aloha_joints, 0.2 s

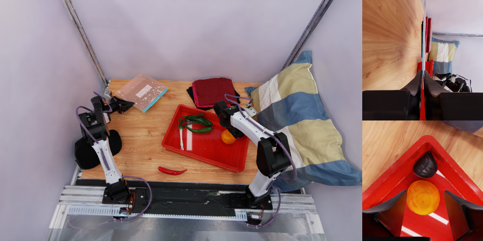R joints 25 100 76 -59 44 82, 342 -252 114, 36 -61 -71, -86 -51 0, 65. L joints 23 137 80 36 68 -67, 519 345 73, 69 -70 -15, 7 -14 99, 2. Camera -166 32 995, 53 1 -85, 3 -100 1
[0.409, 2.393, 1.394, 0.627, 1.179, -1.178, 0.02, 0.428, 1.753, 1.319, -1.035, 0.776, 1.432, 0.73]

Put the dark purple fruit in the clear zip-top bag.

[0.390, 2.429, 1.440, 0.415, 1.138, -1.044, 0.20, 0.428, 1.753, 1.319, -1.035, 0.776, 1.432, 0.74]
